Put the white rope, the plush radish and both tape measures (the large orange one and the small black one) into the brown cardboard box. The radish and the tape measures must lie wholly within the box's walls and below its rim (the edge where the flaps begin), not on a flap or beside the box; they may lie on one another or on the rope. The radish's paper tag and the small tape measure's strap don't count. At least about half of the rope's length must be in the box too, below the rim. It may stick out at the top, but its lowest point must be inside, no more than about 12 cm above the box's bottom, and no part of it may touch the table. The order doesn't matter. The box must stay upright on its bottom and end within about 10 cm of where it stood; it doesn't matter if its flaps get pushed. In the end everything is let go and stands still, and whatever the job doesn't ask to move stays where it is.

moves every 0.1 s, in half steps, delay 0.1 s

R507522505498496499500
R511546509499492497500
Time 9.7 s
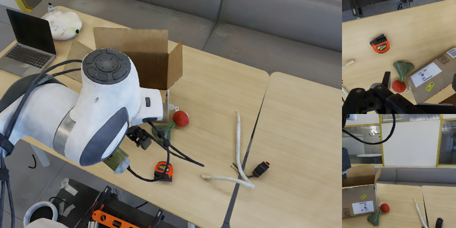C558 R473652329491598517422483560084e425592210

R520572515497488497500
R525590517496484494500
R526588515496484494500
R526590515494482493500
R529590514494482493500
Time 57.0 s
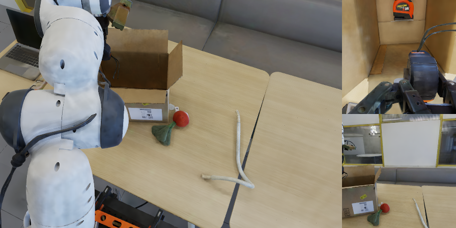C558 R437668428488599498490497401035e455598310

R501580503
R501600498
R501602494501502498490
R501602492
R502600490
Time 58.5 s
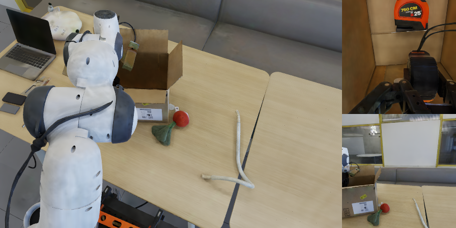C558 R437717429488599500489498401035e458608318

R501596494
R499594493
R499588493
R498566495
R498554495
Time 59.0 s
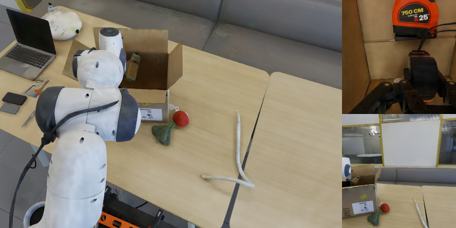C558 R437735429488599500489498401035e459615323

R499544497
R501540498
R500536500
R500532500
R499528502
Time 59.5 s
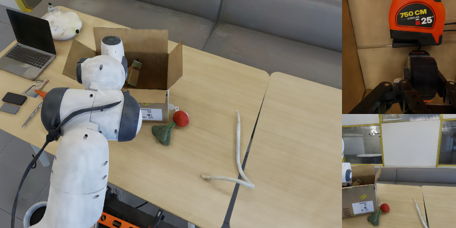C558 R437743428488599500489498401035e459620325

R499524502
R499522502
R501522503
R501520503
R501516503
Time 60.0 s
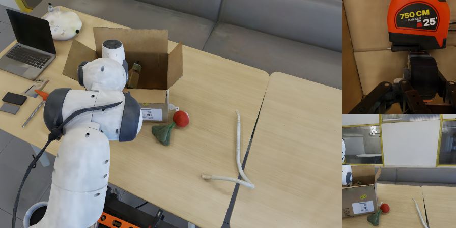C558 R437747428488599500489498401035e459622327

R499510502
R499506502
hold
hold
hold
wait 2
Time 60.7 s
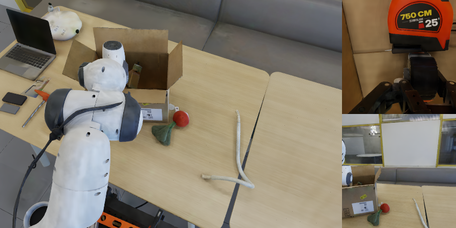C558 R437749428489599500489498401035e459623327

hold
R500500500500500500518
R500500500500500500518
R500500500500500500518
R501500498499500502511
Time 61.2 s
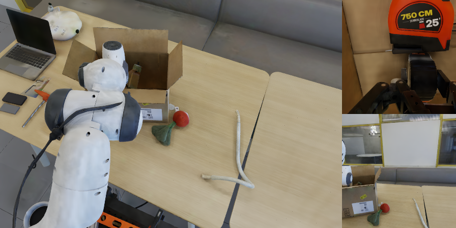C558 R437749428489599500488499401047e459623327

hold
R500502496
R500502496
R500502496
R500502496
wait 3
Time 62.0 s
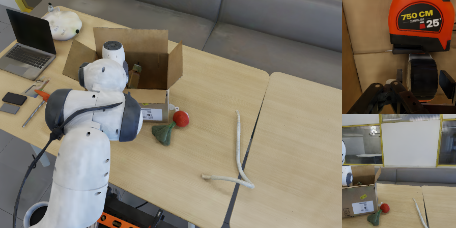C558 R437749428489599500488498401053e459623327

hold
hold
R496498498
R496498498
R496498498
R496498498
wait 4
R499472497
R499442497
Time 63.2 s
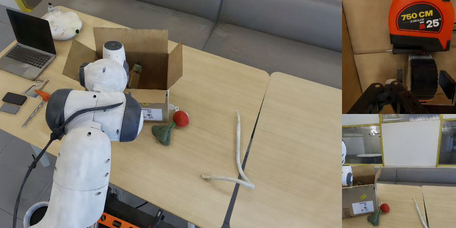C558 R437749428488599500488498401053e459623327

R501396498
R503356497
R505332493
R507324490
R506326485
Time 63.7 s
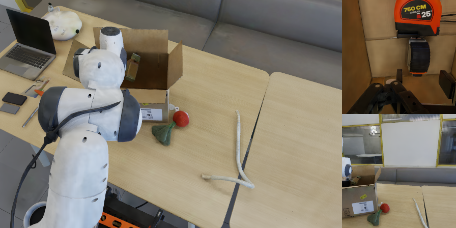C558 R436730430487599500488498401053e459615322

R507332483
R523342477502506496500
R538346473503512499500
R561358459506520501500
R580368445507528503500
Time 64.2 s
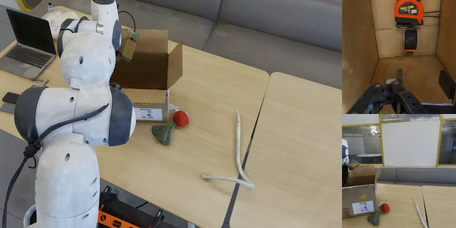C558 R439699429486599501486499401053e458601312

R594386427509534504500
R601400417509538504500
R592420415507538503500
R584438420507536503500
R573452431507534503500
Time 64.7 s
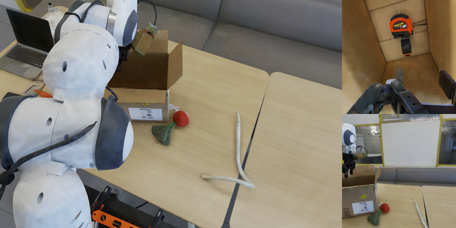C558 R455679419482598508467501406053e460589297

R573460435509536504500
R577464437509538504500
R578466440510538502500
R580468439509540504500
R581470437509542504500
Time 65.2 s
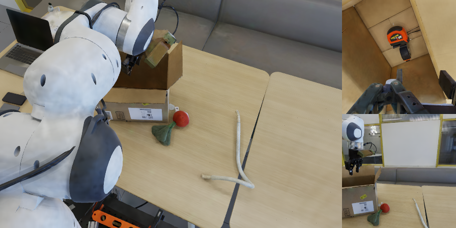C558 R468673408478597514450501414053e458582285

R579472438507542503500
R581476437507544505500
R581478437506544507500
R577482441506544507500
R579486442505544509500
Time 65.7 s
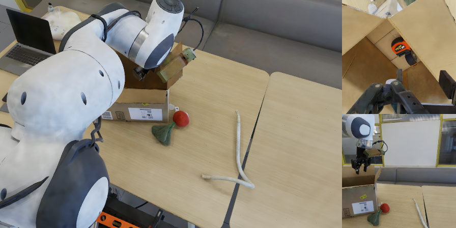C558 R482669398476595520432498427053e456579276

R579490442503546508500
R571492450503544508500
R573500451503546508500
R577504452502548510500
R567506459501542507500
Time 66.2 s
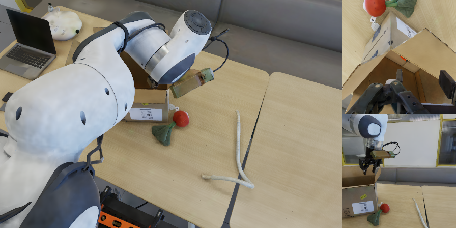C558 R495670388474593526417492444053e455577271

R571514461501544509500
R575520462499548513500
R560518471499540508500
R565530475498544510500
R566544482496548514500
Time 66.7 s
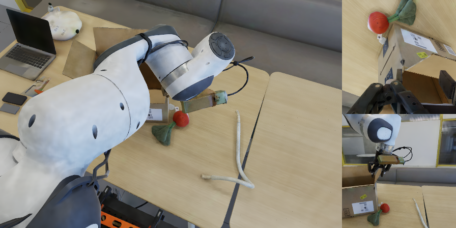C558 R507674381472591531408484465053e457577269

R552538490498540510500
R553554492495542511500
R552566496495546513500
R541554500495538511500
R538564503495540513500
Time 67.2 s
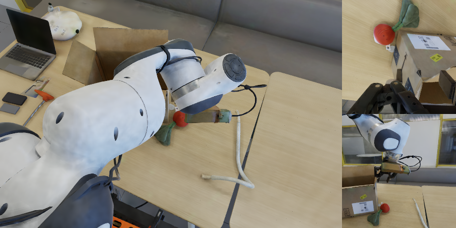C558 R514683378471589535404474487053e460578271

R534572506494544515500
R530562506495538511500
R525572508495540513500
R519580510494542515500
R518572510495538513500
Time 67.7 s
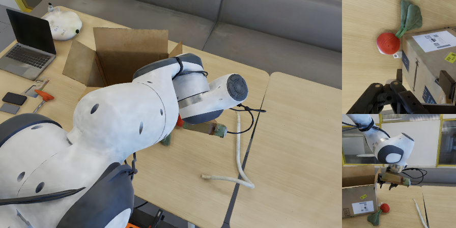C558 R517696379470587539407464508053e466581276

R512580512495538513500
R506584516494540515500
R501580518495538513500
R496584520494538515500
R491588520494540515500
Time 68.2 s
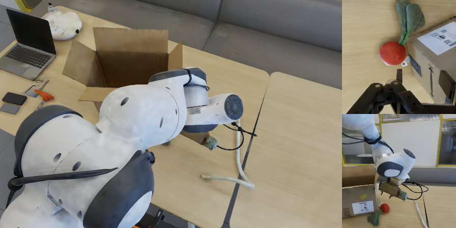C558 R516711380468584543416454527053e472585283

R492584518494538515500
R490588518495538517500
R490586518495536517500
R492582518495534517500
R500562515495524511500
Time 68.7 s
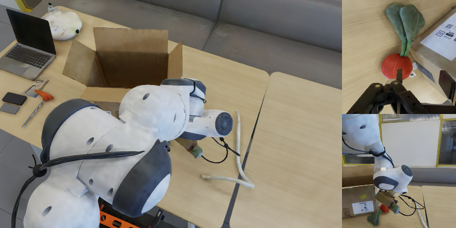C558 R512726382466580549430444544053e478591289

R504552517497522507500
R507542518498520506500
R508538517498518506500
R509536515498516504500
R512534512498514504500
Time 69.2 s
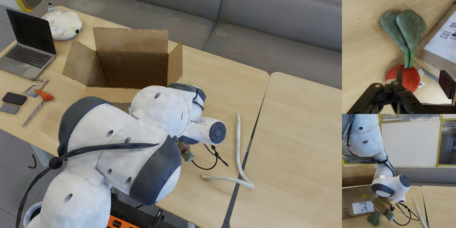C558 R508735384465578552441439553053e482595294

R515530511499512502500
R515526511499510502500
R516524509498510499500
R514524508498510499500
R514522508498508499500
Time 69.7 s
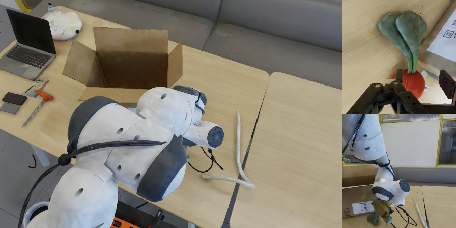C558 R507739385465577553446437556053e484598296

R515518506499506497500
R517512505499504497500
R518508503500504496500
R518506503498504495500
R518506503498504495500
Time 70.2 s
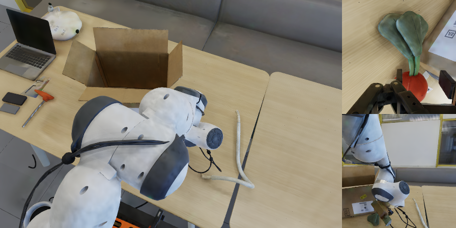C558 R507741386465576554448436557053e485599297

R514506504
R509504504
R504504502
hold
hold
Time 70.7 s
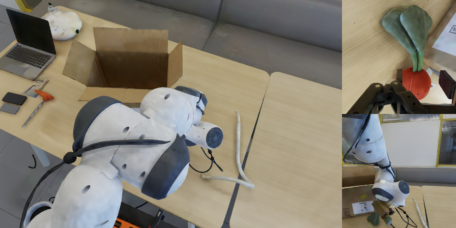C558 R509742386467577554447437558053e486600297

hold
hold
hold
R497502503500500500480
R493506506500500500480
R492510509500500500484
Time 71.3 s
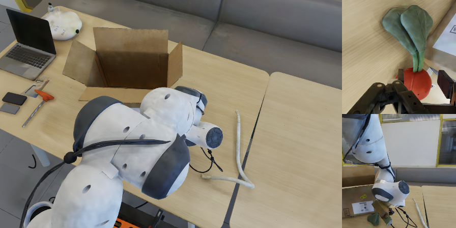C558 R509742386467577554448437558045e486600297

R489514511500500500493
R492512509
R493514510
R493516510
R493518512
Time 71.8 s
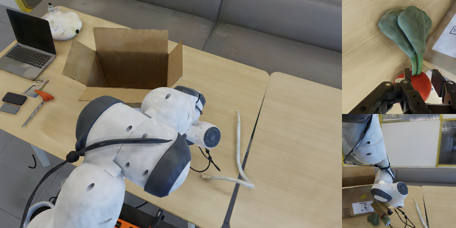C558 R507744388467577554449437558033e486601298

R493520512
R493516510
R493516510
R495516513
R495518513
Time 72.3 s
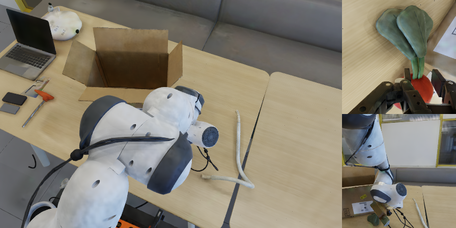C558 R506746389467577554449437559033e487603300

R493520512
R493518510
R493518510
R495518511
R495518513
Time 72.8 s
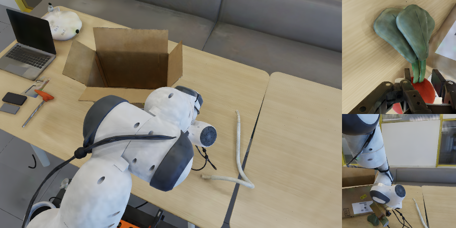C558 R505749391467577554449437559033e488605302

R493520512
R493518510
R493518510
R495518511
R495518513
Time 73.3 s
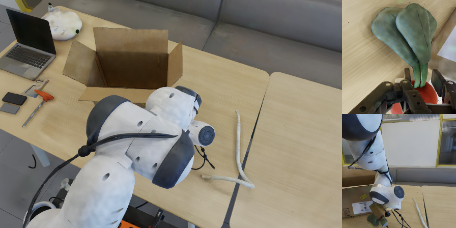C558 R504751393467577554449437559033e489607303

R493520512
R493518510
R497514507
R498508506
R501506503
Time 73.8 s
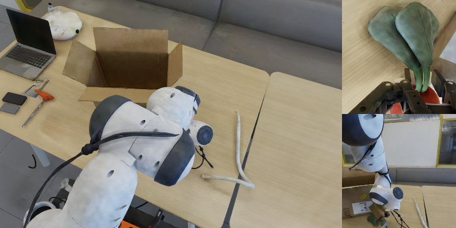C558 R503753395467577554450437559033e489609305

R499504502
hold
hold
hold
hold
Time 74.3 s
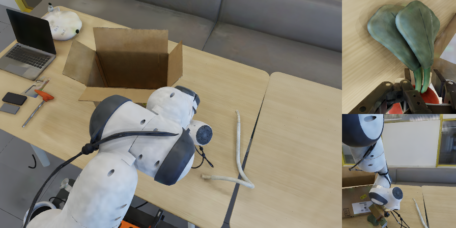C558 R503754395467577554448437558033e489610305

R503502497500500500467
R503500497500500500467
R503500497500500500471
R501500498500500500479
R501500498500498500482
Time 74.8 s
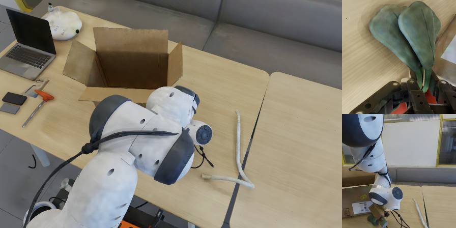C558 R503754395467577554448438558018e489610306

R498500499499498502483
R498498499499498502483
hold
hold
hold
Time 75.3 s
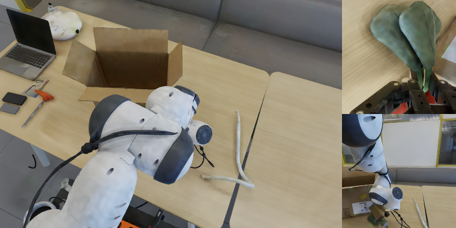C558 R503754395468578554447438558017e489610306

hold
hold
hold
hold
hold
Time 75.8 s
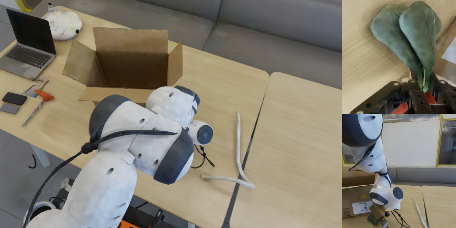C558 R503754395467578554447438557017e489610306

R505478487
R510460476497502501490
R519420451494504499490
R522384427491504501490
R520354411489504500490
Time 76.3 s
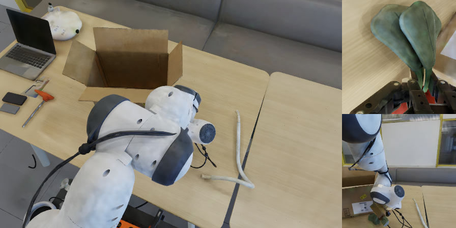C558 R505751393467578552448439559017e487607304

R508380425493504501490
R501376420491504501490
R497376416489504500490
R500364409487504501490
R497348410487506501490
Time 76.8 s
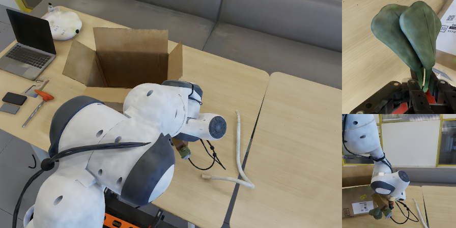C558 R510730382467582548449442564017e478592291

R493338410487506499490
R485334418487506499490
R478334423486506498490
R468334438486508498490
R463336449484510497490
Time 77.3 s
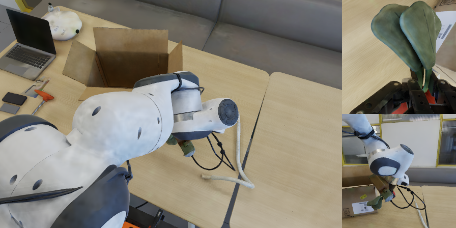C558 R511702370468586540452449571017e463580273

R451340473483512499490
R443346491481514498490
R433358524481516498490
R425368553480516500490
R427398569480516500490
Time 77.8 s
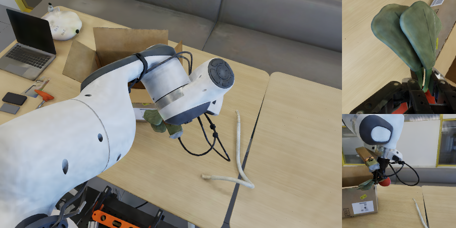C558 R502673367470590531459458581017e449575259

R436424575482516501490
R448446571485514500490
R452460577487514501490
R453470584486514503490
R454474589488512503490
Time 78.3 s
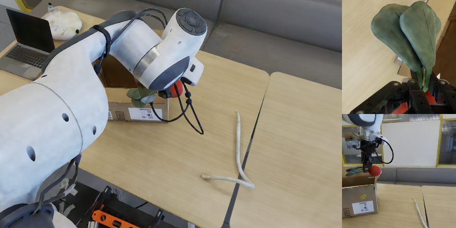C558 R489660377473593524469468589017e446576260

R453482595488514503490
R453486600488514503490
R454490598488514503490
R454496602489514506490
R455502605489516506490
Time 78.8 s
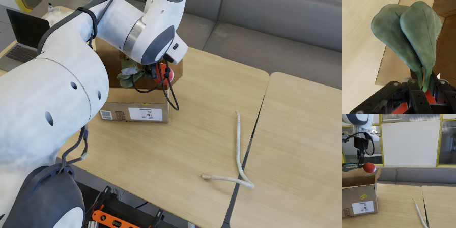C558 R481658391475595518479476595017e451577269

R458504604491516507490
R457510606491516507490
R458512608491516507490
R459514606491516505490
R458516608491516505490
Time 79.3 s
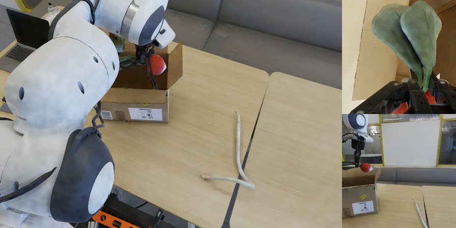C558 R474660407476596514492484598016e457581282

R459518606492516508490
R461518601492516508490
R470512581495510507490
R474508572495508507490
R477504564498508506490
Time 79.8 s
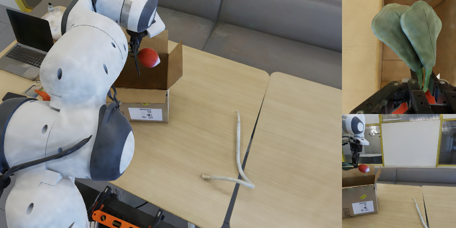C558 R468665421477597511503490599016e461588295

R478502558498506506490
R478502552498506506490
R480502546500504504490
R483502540500502504490
R484502537500502504490
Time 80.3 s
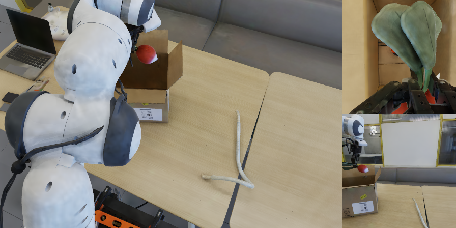C558 R465666428477597510509492599016e463593302

R485500535
R486500533500502504490
R487500531
R489500526
R490498519
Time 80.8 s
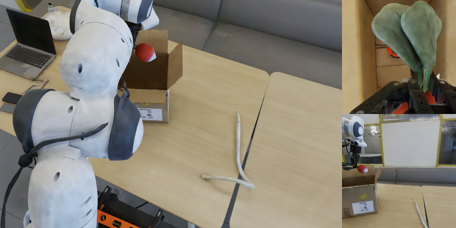C558 R464667432477597509511493599016e463596306

R491496516
R492494514
R493494512
R493496512
R492496509
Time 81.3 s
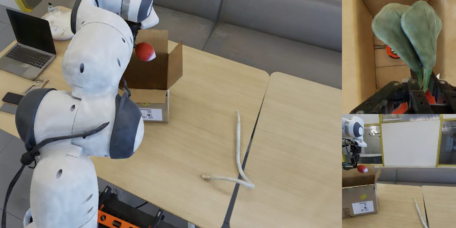C558 R464667433476597510512493599016e463597307

R492498508
R496498505
hold
hold
hold
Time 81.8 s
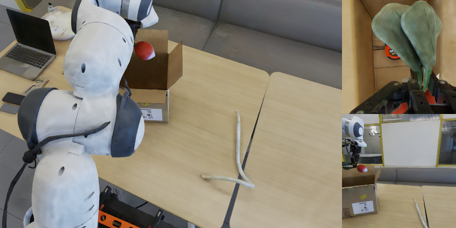C558 R463667434476597510511493599017e463598308

hold
hold
R497524497
R497548497
R499578497
R500596500
